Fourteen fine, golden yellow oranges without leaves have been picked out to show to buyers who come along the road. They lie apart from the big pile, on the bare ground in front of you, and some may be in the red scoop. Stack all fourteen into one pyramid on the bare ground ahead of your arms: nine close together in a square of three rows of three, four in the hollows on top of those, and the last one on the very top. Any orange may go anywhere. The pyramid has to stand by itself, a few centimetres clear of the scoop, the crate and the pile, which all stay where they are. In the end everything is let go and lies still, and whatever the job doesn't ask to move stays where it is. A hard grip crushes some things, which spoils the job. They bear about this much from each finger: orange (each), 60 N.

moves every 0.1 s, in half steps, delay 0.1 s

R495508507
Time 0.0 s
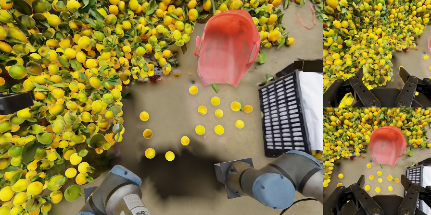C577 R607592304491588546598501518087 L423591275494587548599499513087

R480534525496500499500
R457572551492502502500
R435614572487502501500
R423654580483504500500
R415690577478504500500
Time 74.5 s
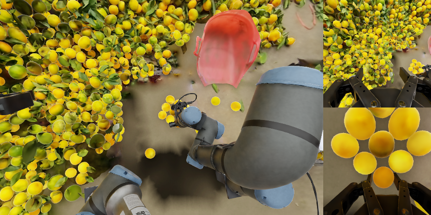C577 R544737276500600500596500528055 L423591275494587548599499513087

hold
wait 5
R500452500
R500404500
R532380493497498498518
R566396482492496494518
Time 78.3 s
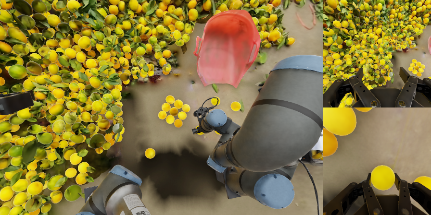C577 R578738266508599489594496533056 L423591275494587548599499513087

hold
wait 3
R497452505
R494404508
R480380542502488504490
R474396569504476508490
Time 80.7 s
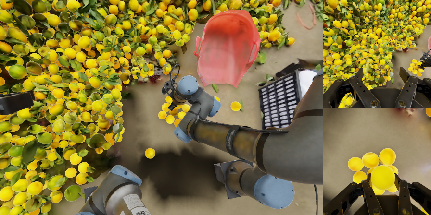C577 R536720303500600500563500578056 L423591275494587548599499513087

hold
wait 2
R499512502
R498524503
R498532503
R498532503
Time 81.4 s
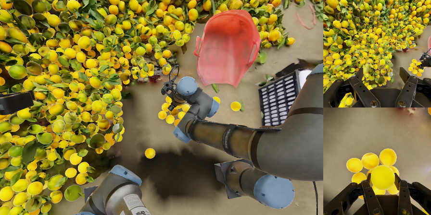C577 R536724303500600500563500578056 L423591275494587548599499513087

R498528503
R498518503500500500514
R499506502500500500507
R499500502500500500507
hold
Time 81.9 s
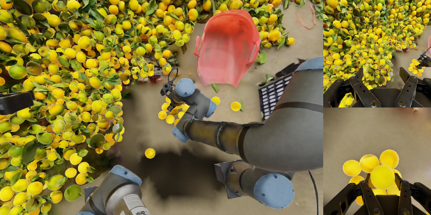C577 R536728304500600500563500578064 L423591275494587548599499513087

hold
hold
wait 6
R500452500
R500404500
R527380521502516501511
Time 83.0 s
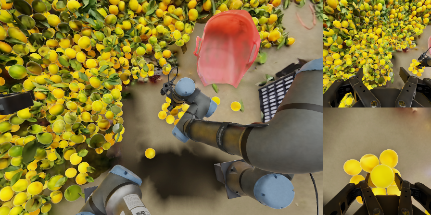C577 R536723304500600500563500578062 L423591275494587548599499513087

R556394542504532498511
R548438536504528498510
R519472515503512499500
hold
hold
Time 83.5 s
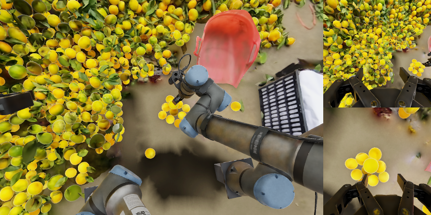C577 R543707309501600502573498568073 L423591275494587548599499513087

hold
hold
R528512509500508500500
R596540530504532498500
R688574545508562496500
R758590538512586494500
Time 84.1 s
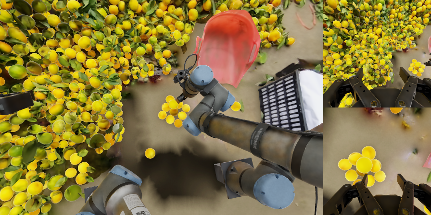C577 R558713313502600504584496554073 L423591275494587548599499513087

R778586510513590492500
R747568484510580492500
R666542474506554495500
R576518485502526497500
R518504495501506498500
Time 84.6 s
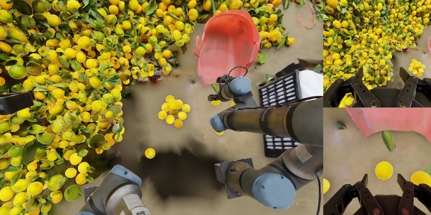C577 R605727312510599507599489503073 L423591275494587548599499513087

hold
hold
hold
hold
R502514501
R502524501
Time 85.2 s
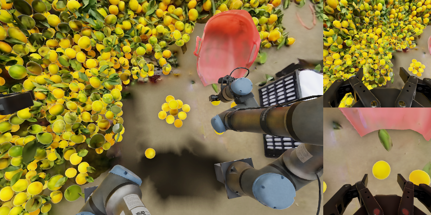C577 R605727312511599507599489503073 L423591275494587548599499513087

R503534502
R503532502
R504532505
R502532504
R504532505
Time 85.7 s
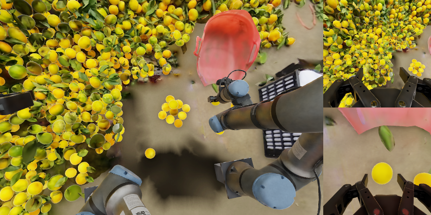C577 R606734313511599507599489503073 L423591275494587548599499513087

R503532502
R503520502
R502508501500502500460
R501500503500502500460
R499500502500500500460
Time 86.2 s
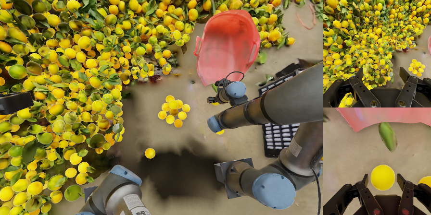C577 R606739313511599507599489502057 L423591275494587548599499513087

R499500502500500500460
R499500502500500500460
R500500500500500500460
hold
hold
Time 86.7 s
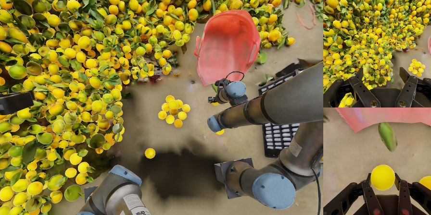C577 R606739313511599507599489502056 L423591275494587548599499513087

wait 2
R497452498
R492404494
R468380473501496503490
R447394451499492504490
R427412430497488505490
R422420426497488505490
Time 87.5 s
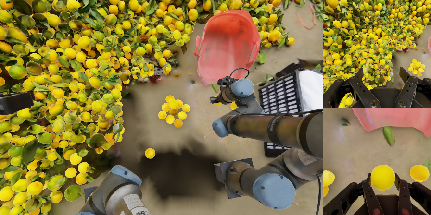C577 R598717305509599506599491507056 L423591275494587548599499513087

R420428423497486505490
R421426421497486505490
R421426421497488505490
R421426421497488505490
R451454451499492502490
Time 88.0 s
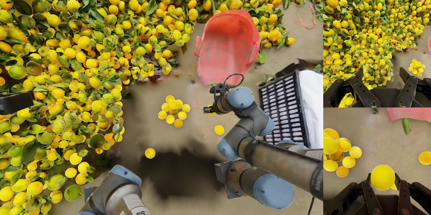C577 R580701287505600504598495517056 L423591275494587548599499513087

R479480481
hold
hold
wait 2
R485502504
R449512513499496502490
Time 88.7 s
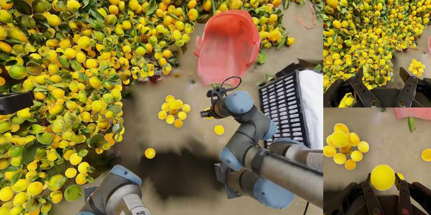C577 R577698285505600504598495519056 L423591275494587548599499513087

R401526526498492503490
R359546531497488505490
R335564527495488504490
R329582515495486504490
R341586504495488504490
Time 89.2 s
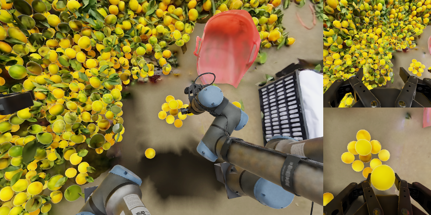C577 R550708290502600502597498526056 L423591275494587548599499513087

R373580494498488503490
R419554495499494502490
R465526495
R493506500
hold
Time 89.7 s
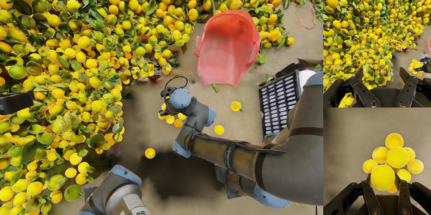C577 R529720290500600501595500532056 L423591275494587548599499513087

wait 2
R500514500
R500524500
R499534502497500501490
R499532502
R501530503
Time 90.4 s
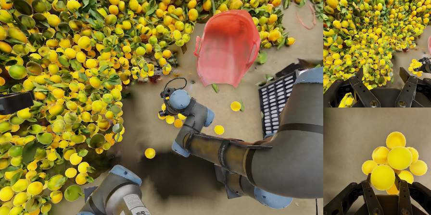C577 R529726290500600499595501532056 L423591275494587548599499513087

R501518503500500500514
R499506502500500500507
R499500502500500500507
hold
hold
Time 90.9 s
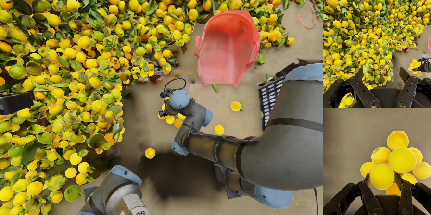C577 R529728290500600499595501532063 L423591275494587548599499513087

hold
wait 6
R500452500
R500404500
R533380501497506498510
R569396499495512494510
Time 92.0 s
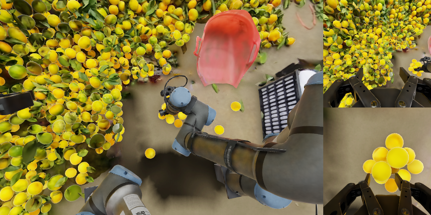C577 R530715290500600499595500531063 L423591275494587548599499513087

R559440499496510495509
R523474499
hold
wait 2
R533514501498504496500
R620548498494516491500
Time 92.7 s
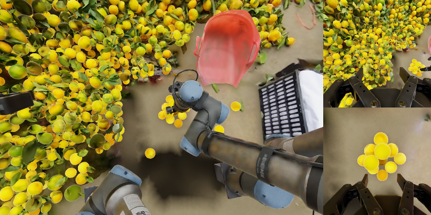C577 R538708290503600497596498527073 L423591275494587548599499513087

R728586480489530485500
R801600441485540480500
R703562449489528488500
R689546424487528486500
R673534408488526489500
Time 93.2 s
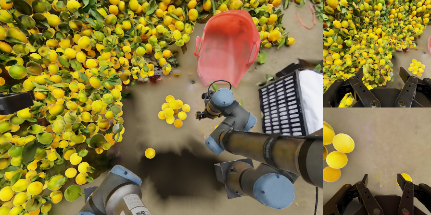C577 R585723282512598487599489505073 L423591275494587548599499513087

R676532398486526488500
R574510449493512495500
R515502489
hold
hold
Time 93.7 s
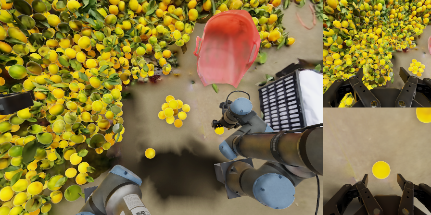C577 R607727269515597479598483495073 L423591275494587548599499513087

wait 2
R501512498
R503524495
R506532492
R506532492
R506532492
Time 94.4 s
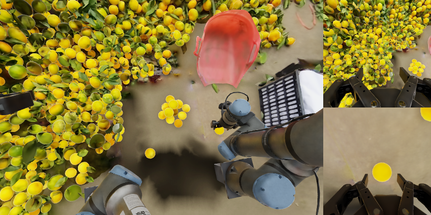C577 R608732268515597479598484495073 L423591275494587548599499513087

R506532492
R506532492
R506530492
R503520495500500500460
R502508497500500500460
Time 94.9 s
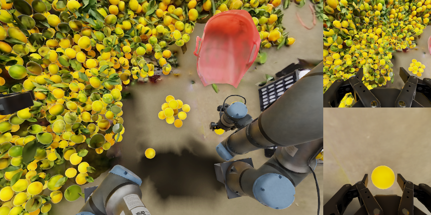C577 R609739267515597479598484495071 L423591275494587548599499513087

R501500498500500500460
R501500498500500500460
R501500498500500500460
R501500498500500500460
R501500498500500500460
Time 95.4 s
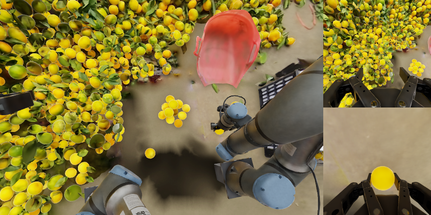C577 R609739267515597479599484494055 L423591275494587548599499513087

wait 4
R494452508
R489406516
R462382541504492505490
R441396554509486508490
R452440542507488507490
